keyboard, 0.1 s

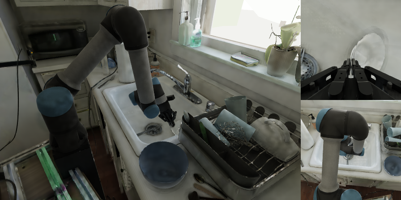R 127 669 768, 42 87 -28, 73 -50 -46, 5. Camera 555, 0 54 84, 100 1 0

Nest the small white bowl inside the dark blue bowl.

> x5
